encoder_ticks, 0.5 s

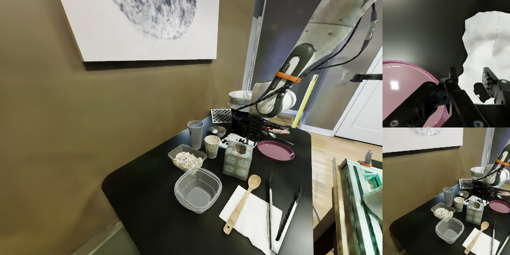R joints -19 26 1 -139 -5 164 76, 460 -141 65, -1 0 -100, 100 0 -1, 35. Camera 283 536 499, 63 -63 -46, -72 -69 -3
1833,2339,2062,471,1994,3913,2913,35

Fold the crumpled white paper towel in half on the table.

1835,2347,2059,481,1998,3916,2920,36
